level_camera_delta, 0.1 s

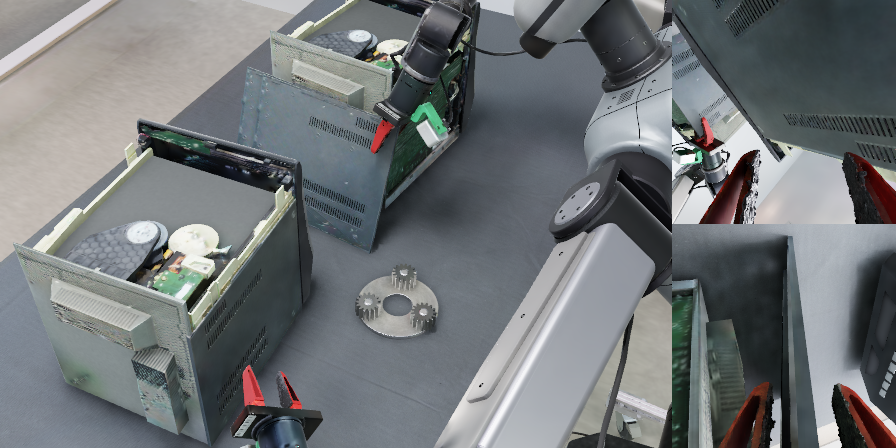R 77 815 1089, -40 91 -13, -53 -34 -78, 31. L -93 850 627, -29 -1 96, -83 -50 -25, 41. Camera 1015, 0 68 73, 100 0 0

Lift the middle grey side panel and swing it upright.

R499504499500500500501 L504499497499501499501
